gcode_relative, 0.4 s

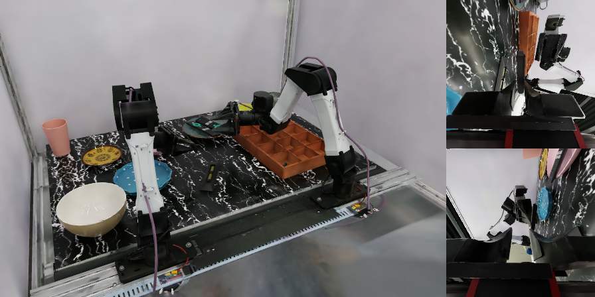R 377 -36 155, 35 94 0, 0 -1 -100, 39. L 348 79 112, 25 -90 -35, 1 -36 93, 16. Camera -633 421 705, 78 -37 -51, -44 -90 0

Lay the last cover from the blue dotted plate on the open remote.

T1 G91 G1 X0.0 Y0.0 Z0.0 A0.0 B0.0 C0.0 S39.9
T2 G91 G1 X0.9 Y-15.3 Z4.0 A-6.4 B1.3 C1.3 S0.9
